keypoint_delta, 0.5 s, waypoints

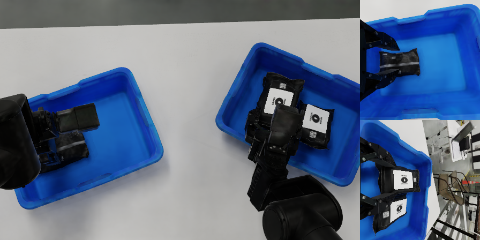R 214 971 356, 23 62 75, 95 0 -30, 68. L -283 977 296, -5 98 18, 25 19 -95, 53. Camera 1024, 0 94 34, 100 0 0

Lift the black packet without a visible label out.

R499500499517501496484501506 L494512514528491421492518493
